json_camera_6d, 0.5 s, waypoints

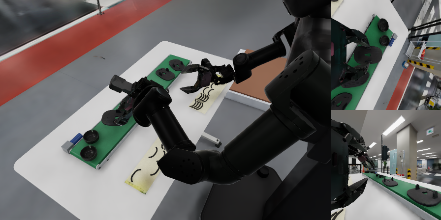R 55 -134 1056, -97 19 -18, 0 69 72, 96. L -205 26 951, -62 41 67, 8 -81 57, 60. Camera 799, 0 -70 -72
{"right": {"position": [0.055, -0.134, 1.056], "rotation": [-0.260, -0.698, 0.667, -0.002, 0.691, 0.723], "gripper": 0.096}, "left": {"position": [-0.205, 0.026, 0.951], "rotation": [-0.778, -0.414, -0.473, 0.085, -0.814, 0.574], "gripper": 0.060}}

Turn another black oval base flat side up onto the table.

{"right": {"position": [0.023, -0.115, 1.034], "rotation": [-0.182, -0.706, 0.685, 0.000, 0.696, 0.718], "gripper": 0.096}, "left": {"position": [-0.072, -0.035, 0.963], "rotation": [-0.871, -0.138, -0.471, 0.130, -0.990, 0.049], "gripper": 0.048}}
